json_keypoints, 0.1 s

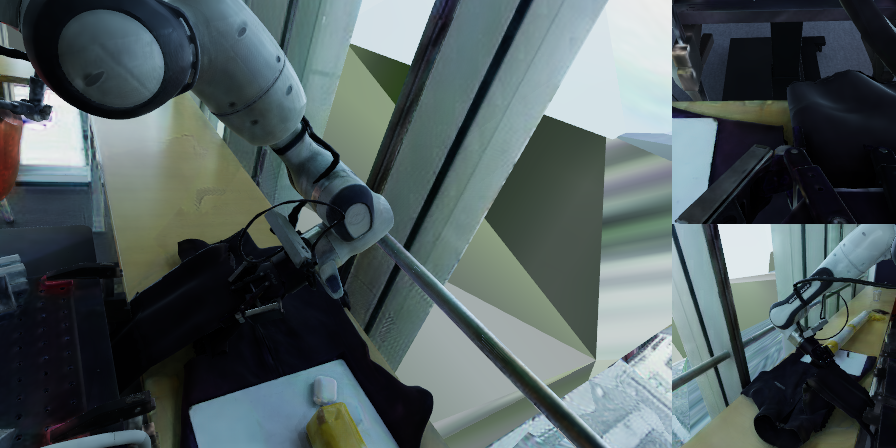R 507 34 109, -81 0 -58, -1 100 1, 38. Camera 305 -414 608, 56 67 -48, 82 -49 29
{"arm": {"points": [604.1, 34.4, 179.1, 506.9, 5.6, 108.7, 506.4, 63.3, 109.5]}}

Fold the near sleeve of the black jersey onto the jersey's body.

{"arm": {"points": [610.7, 33.5, 163.6, 515.6, 1.1, 90.8, 515.2, 64.2, 90.7]}}
